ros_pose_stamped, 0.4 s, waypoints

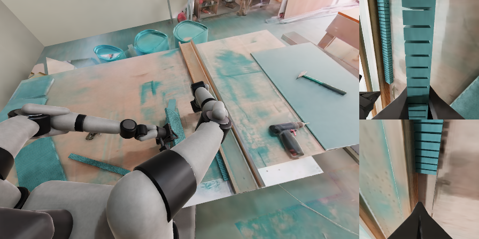R 555 -258 43, 28 -16 -95, -27 93 -24, 0. L 329 -119 92, 17 -60 -78, -28 73 -62, 16. Camera 41 -221 733, 53 12 -84, 8 -99 -9
right_pose: {position: {x: 0.5549, y: -0.2584, z: 0.0425}, orientation: {x: -0.153, y: 0.975, z: -0.104, w: 0.126}}
right_gripper: {position: 0.0000}
left_pose: {position: {x: 0.3293, y: -0.1186, z: 0.0916}, orientation: {x: -0.164, y: 0.929, z: -0.329, w: 0.031}}
left_gripper: {position: 0.0159}

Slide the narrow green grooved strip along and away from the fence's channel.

right_pose: {position: {x: 0.5566, y: -0.2597, z: 0.0290}, orientation: {x: -0.153, y: 0.975, z: -0.100, w: 0.125}}
left_pose: {position: {x: 0.3338, y: -0.0942, z: 0.1010}, orientation: {x: -0.171, y: 0.935, z: -0.310, w: 0.028}}
left_gripper: {position: 0.0017}
